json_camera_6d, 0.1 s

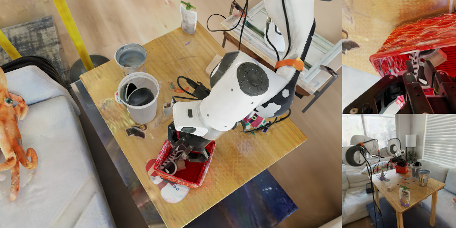R 16 110 752, -39 51 77, 71 70 -10, 23. Camera 775, -1 -46 -89
{"arm": {"position": [0.016, 0.110, 0.752], "rotation": [0.583, -0.505, 0.636, 0.711, 0.697, -0.098], "gripper": 0.023}}

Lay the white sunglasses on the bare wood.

{"arm": {"position": [0.005, 0.123, 0.760], "rotation": [0.581, -0.490, 0.650, 0.703, 0.704, -0.098], "gripper": 0.023}}
